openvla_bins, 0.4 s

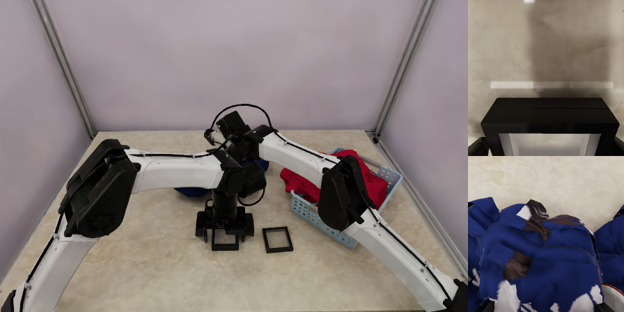R -50 29 894, -44 28 85, 74 -43 52, 70. L -25 216 727, -2 78 63, 100 1 3, 91. Camera 648, 0 -77 -64

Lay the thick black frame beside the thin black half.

138 106 95 127 128 128 195 101 87 103 129 124 123 254
